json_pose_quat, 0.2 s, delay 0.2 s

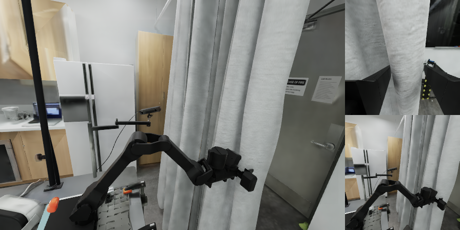R 624 -87 199, 100 6 -4, 6 -100 -1, 54. Camera 121 -443 558, 36 89 -28, 93 -36 7
{"arm": {"position": [0.624, -0.087, 0.199], "rotation": [0.024, -0.723, -0.017, -0.691], "gripper": 0.054}}

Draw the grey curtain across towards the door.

{"arm": {"position": [0.621, -0.195, 0.201], "rotation": [-0.013, -0.722, 0.024, -0.691], "gripper": 0.048}}
